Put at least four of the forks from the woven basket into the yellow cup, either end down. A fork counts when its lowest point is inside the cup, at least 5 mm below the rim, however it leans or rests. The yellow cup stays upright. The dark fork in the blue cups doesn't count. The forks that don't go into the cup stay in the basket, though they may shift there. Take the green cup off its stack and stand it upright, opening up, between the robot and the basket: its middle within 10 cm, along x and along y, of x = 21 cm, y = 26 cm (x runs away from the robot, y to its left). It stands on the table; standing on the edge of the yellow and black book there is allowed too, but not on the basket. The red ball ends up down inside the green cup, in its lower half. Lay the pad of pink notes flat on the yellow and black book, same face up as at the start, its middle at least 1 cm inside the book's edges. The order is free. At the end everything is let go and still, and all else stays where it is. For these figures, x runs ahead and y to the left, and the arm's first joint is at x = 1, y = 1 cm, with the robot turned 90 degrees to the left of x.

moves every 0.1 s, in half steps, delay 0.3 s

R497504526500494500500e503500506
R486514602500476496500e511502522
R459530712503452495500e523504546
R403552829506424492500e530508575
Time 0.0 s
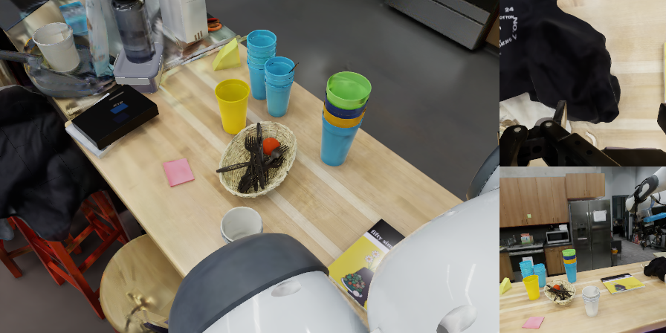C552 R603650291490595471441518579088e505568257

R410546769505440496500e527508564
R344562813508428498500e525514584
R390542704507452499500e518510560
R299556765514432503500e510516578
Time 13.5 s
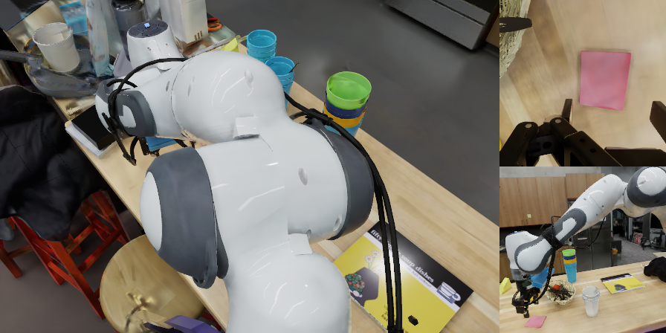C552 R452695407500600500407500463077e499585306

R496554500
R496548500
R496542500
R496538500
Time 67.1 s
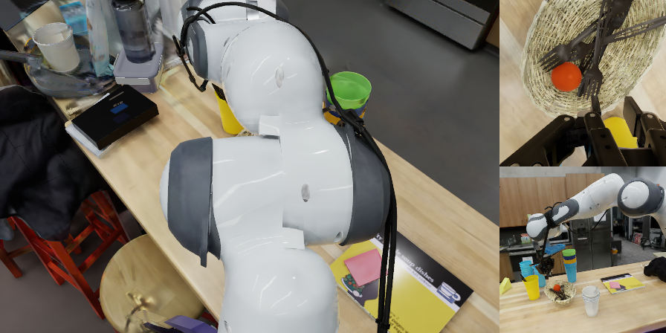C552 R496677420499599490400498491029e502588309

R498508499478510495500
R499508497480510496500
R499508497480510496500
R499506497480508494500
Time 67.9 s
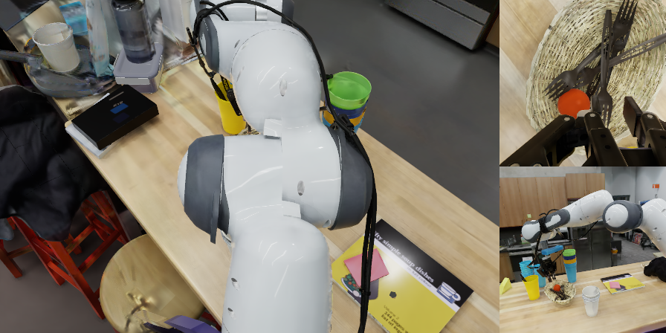C552 R499682417498595468400498500029e503601321

R491488500
R492490498
R491492500
R491498500
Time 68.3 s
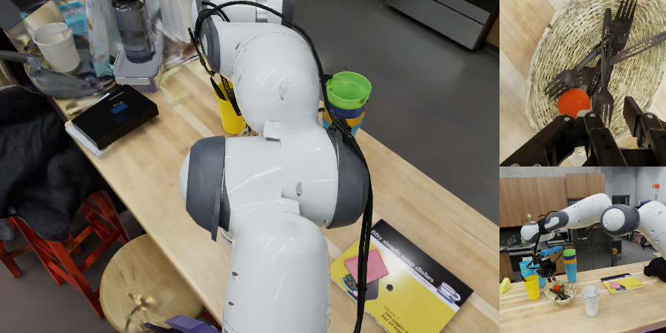C552 R499683418498594467400498501029e503603322

R496500500
hold
hold
hold
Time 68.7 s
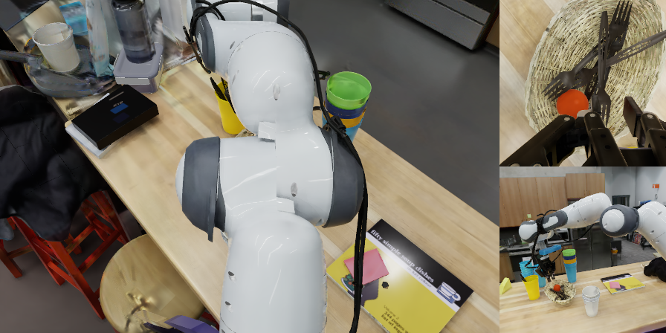C552 R498682418499594466400500501029e502604323

hold
hold
hold
R498520490500500504500
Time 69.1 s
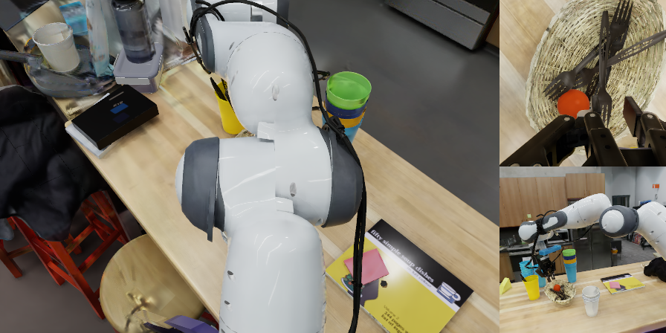C552 R498682418499594466400500502029e502604323

R500542484500500509500
R501560478501500512500
R500568475502498513500
R500560475503496511500
R496548473502496510500
R492536473502496508500
R490530476503496506500
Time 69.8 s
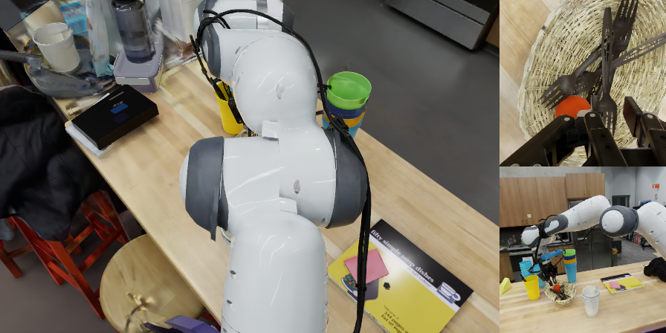C552 R499690416496593464400497503029e503604323

R490528476504496505500
R488528476504496505500
R492518477504496505500
R492508482504496505500
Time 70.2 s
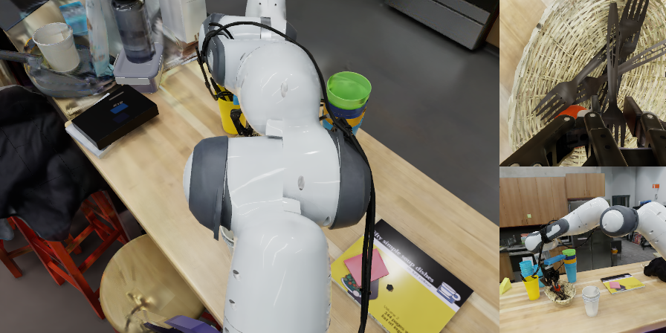C552 R499697414495593464400496504029e504604323

R494498486506496506500
R495494488506496506500
R495492488504496505471
R493494487504496505471
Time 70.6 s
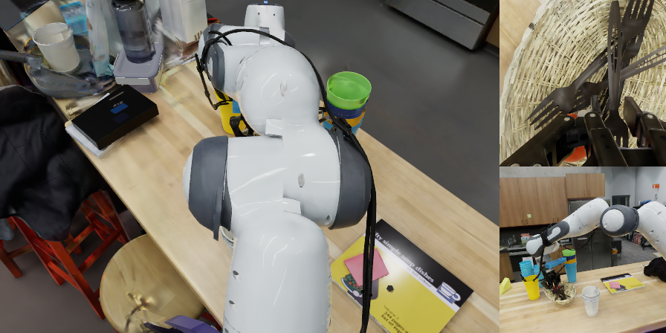C552 R499701413495593463400496503029e504603322

R493496487503496504474
R496502486501498503484
R498474487499498502487
R499446493500500500487
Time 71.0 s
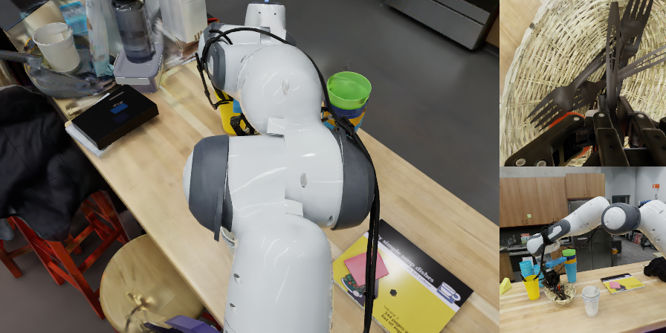C552 R499699413494594465400494503015e504602321

R502420496512504495487
R505404496519508490490
R506402492531514485490
R508408489538520480490
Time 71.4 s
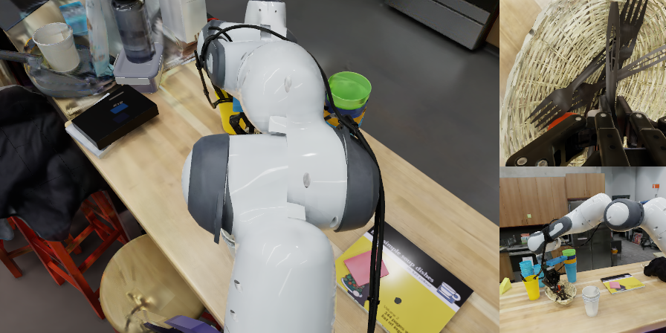C552 R498696412493594467400493502013e504598318

R509416487542524477490
R513422484542524473490
R513426489543524471490
R508426493543524471490
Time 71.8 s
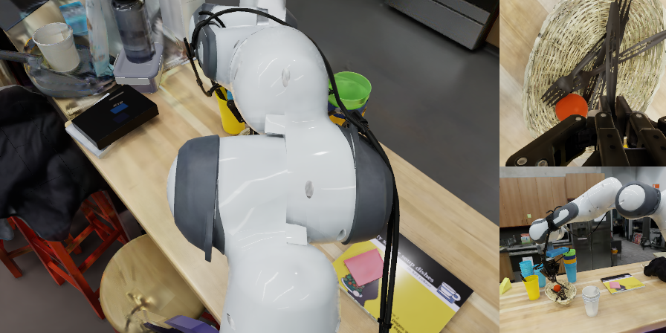C552 R498681414496599484400497506013e503588308

R504426500545524472490
R502424505546524473490
R499426515546524473490
R495426522547524475490
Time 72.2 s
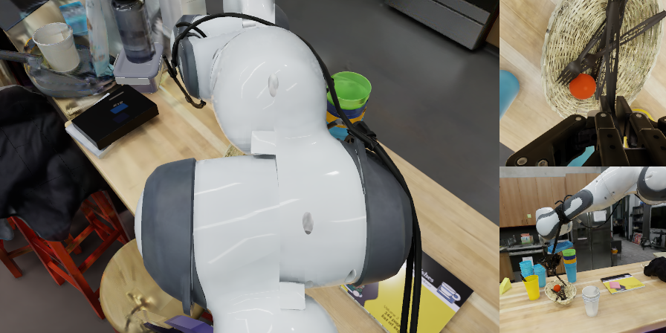C552 R499669413506600506402505517013e501577292

R490430536547524475490
R485432544546524477490
R480436558546524477490
R478438567548524478490
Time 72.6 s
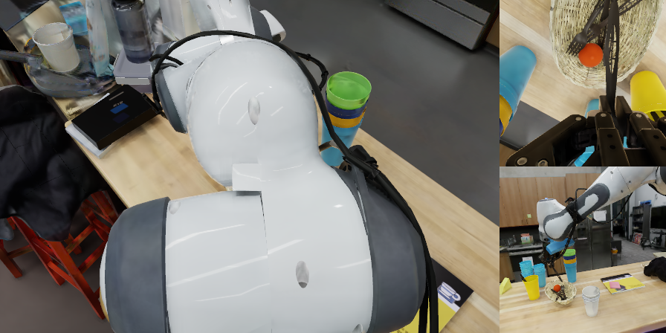C552 R498659415520594528405511530013e498572281

R475444577548524478490
R472450582550524479490
R468460594550522479490
R467468605549522481490
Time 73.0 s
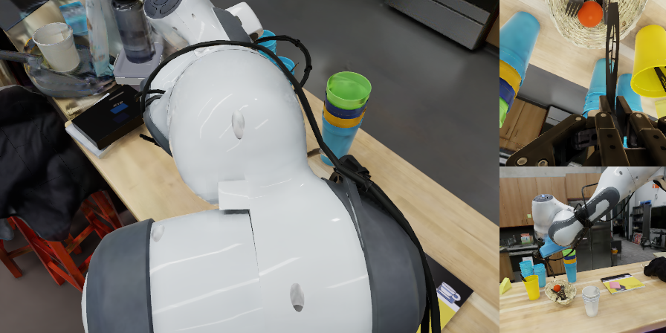C552 R495650420534582546410514542013e497571278

R475478593537518486490
R480482592534520487490
R484480589532520487490
R485478587532518487490
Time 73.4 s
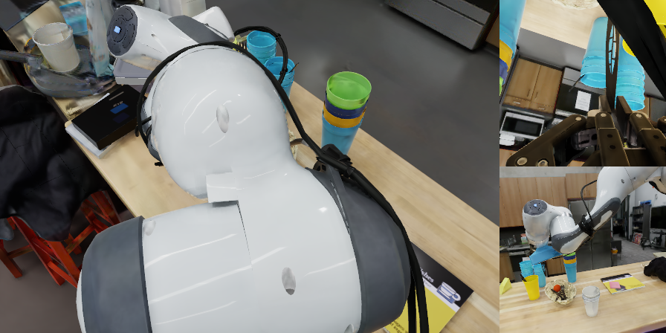C552 R490645428546566560415512552013e495572280

R485480583529516488490
R487480575526516489490
R490480570524514490490
R491480563521514491490
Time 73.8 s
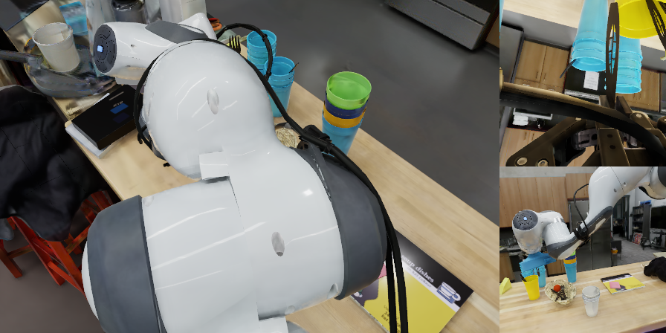C552 R487645434552556565419509558013e494575287

R492480562521512491490
R493480560521512491490
R494480558521512491490
R495480552518510492490
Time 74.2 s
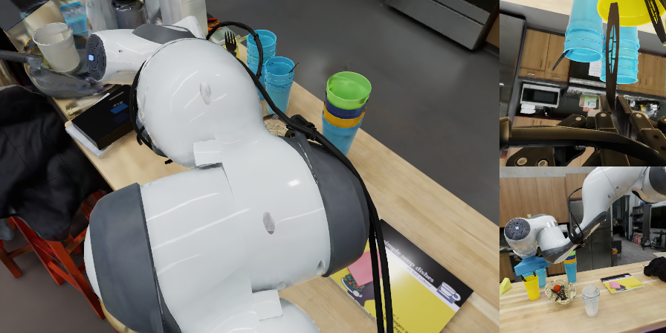C552 R486645439556550566421507561013e492577292

R497480548515510492490
R500480543514508494490
R502480539514508496490
R503480538512508495490
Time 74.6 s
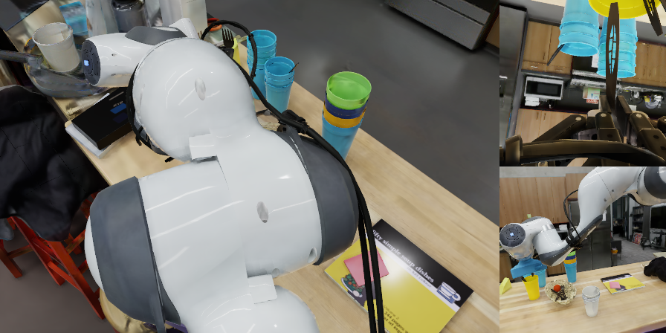C552 R484645442558546567422506563013e491578294

R503480536512508495490
R500482534509506496490
R498484529507504499490
R499482520506502501490
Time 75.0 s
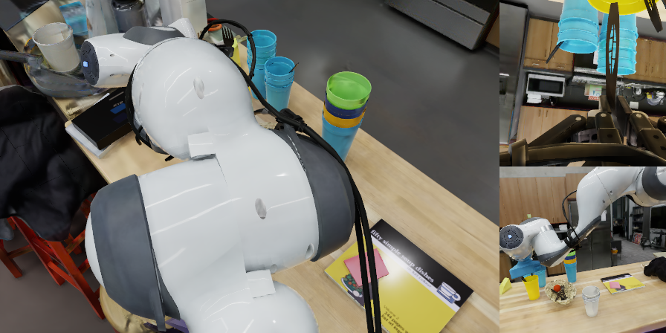C552 R485645443560544567423506564013e491579296

R501484512
R503488504
R502494496
R501498494
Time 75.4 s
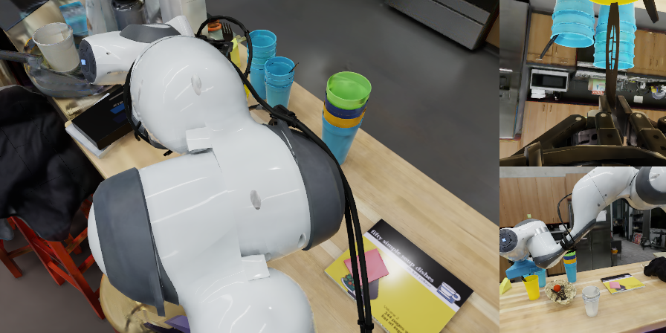C552 R484644447561541568425505566013e490581299

R501500494
R501500494
R501500494
R501500494
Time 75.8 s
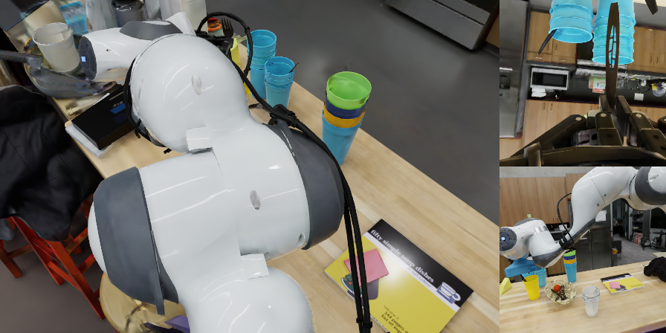C552 R484643447562540568425504566013e490582299

R501500494
R501500494
R501502494
R501500494
R501500494
R500500496
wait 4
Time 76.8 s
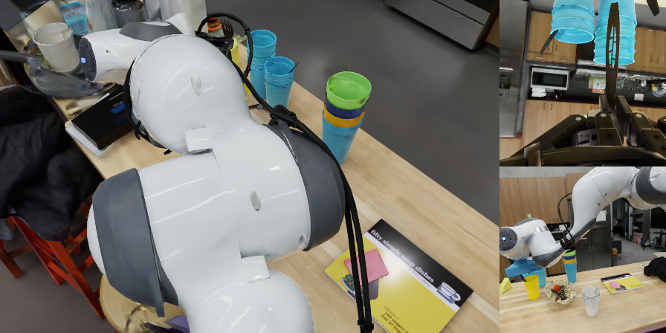C552 R484643447562540568425504566013e490581299

hold
R501524503
R501550503
R504572505
R506588510
R509594514
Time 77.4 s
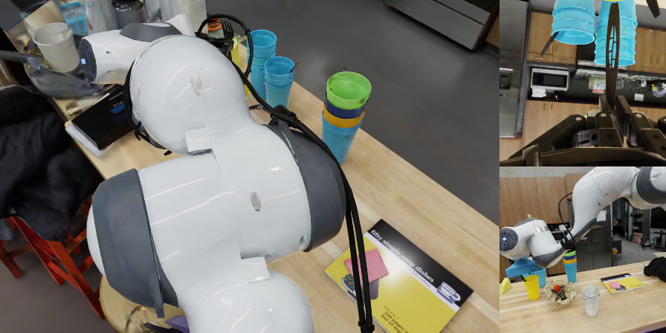C552 R485644446562540568425504566013e490581299

R509596516
R507592517
R506586519
R502576517
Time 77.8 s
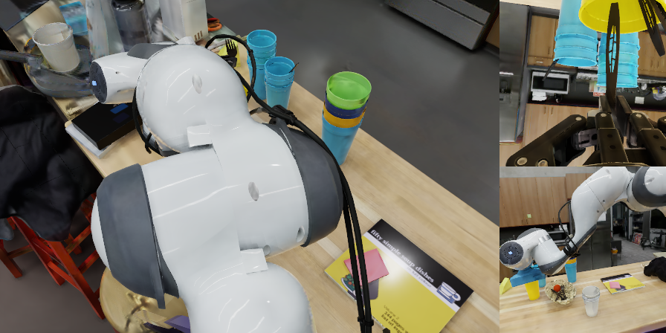C552 R486654445562541567425504566013e490582301

R500566516
R497544514
R497524514
R497510514501498498526
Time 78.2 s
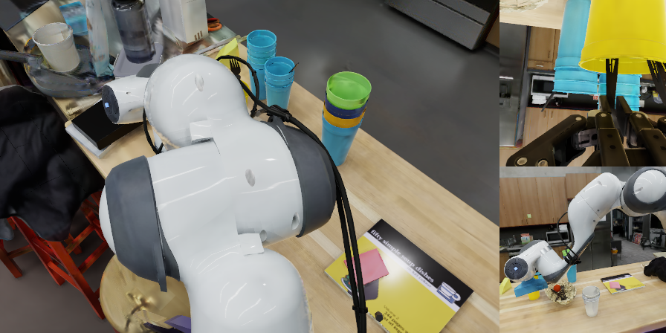C552 R487668446562541567425504566013e489586306

R497502514501498498526
R497502514501498498525
R497502514500500500516
R481484497500500500507
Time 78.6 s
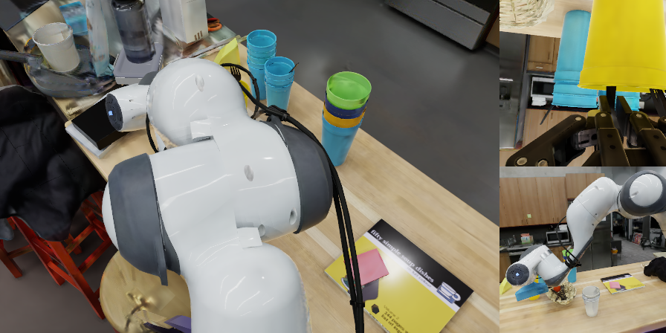C552 R488672446562541567425504566018e489588307

R468462479
R479440459497498501500
R498422440495496502500
R548412424487492502500
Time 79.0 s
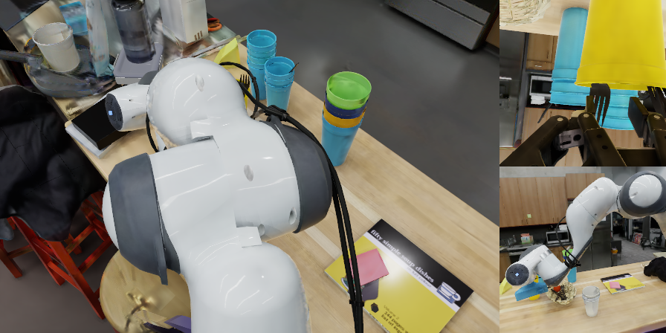C552 R487671447561540568424504565039e489587307

R587412413482488504500
R605424413479486505500
R607438414479484505500
R595450417480484503500
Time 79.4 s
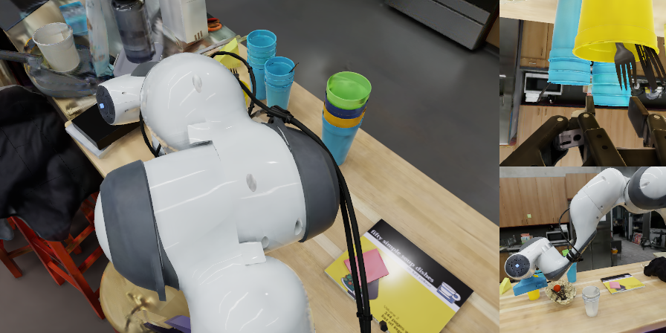C552 R484663445559540570423503563039e490584303

R559470432483490502500
R555476436483488502500
R555478439480484503500
R570474438478480504500
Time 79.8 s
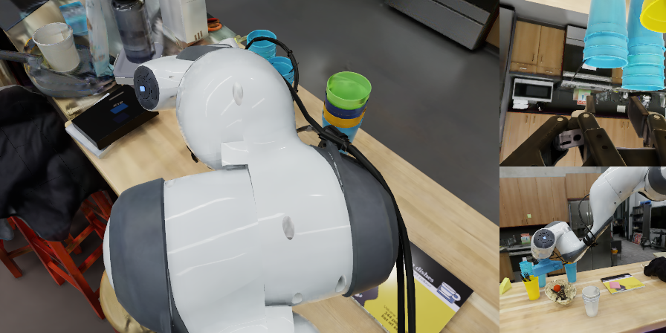C552 R502651437551547572417505556039e497575288

R559476445482486504500
R562476443482482504500
R562480440479478505500
R561484442477476506500
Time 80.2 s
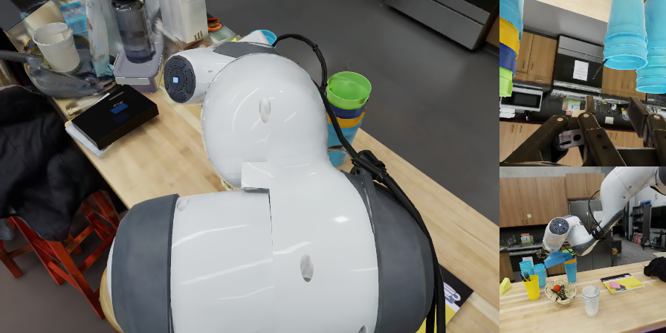C552 R509649432545553572413507549039e499572281

R565484442477474506500
R543488453483480502500
R538490455485480503500
R535492455485480503500
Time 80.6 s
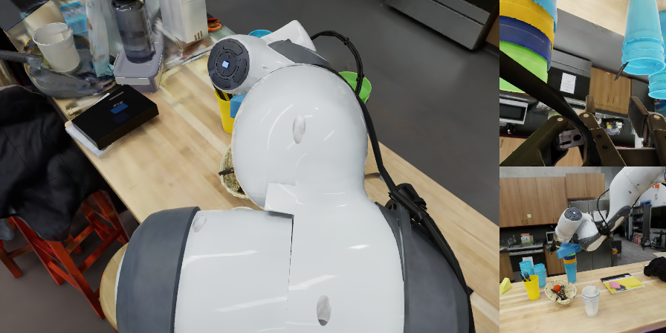C552 R521645426534562571408507538039e502571275

R532492458485480503500
R526492460487482502500
R517492464490484502500
R512494465490486502500
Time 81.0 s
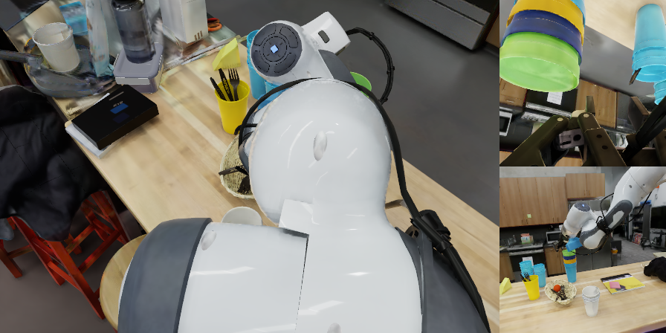C552 R529644422526568569405507529039e503570271

R508496468490488502500
R505498469489488503500
R504498471489490503500
R504498471489490503500
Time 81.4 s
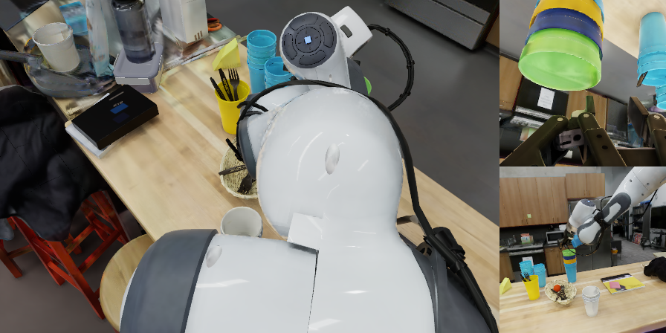C552 R534642420522570568403508523039e504569268

R503496472489490503500
R497498476492492502500
R493498480494492503500
R489500483495494502500
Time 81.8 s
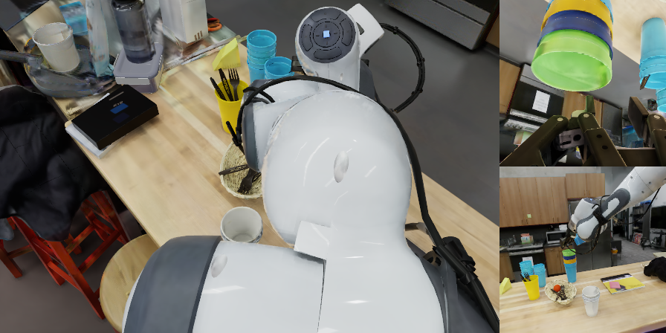C552 R536641418519572567402507520039e505569267

R488502484495494502500
R488502484495496502500
R488502484495496502500
R490500485496496503500
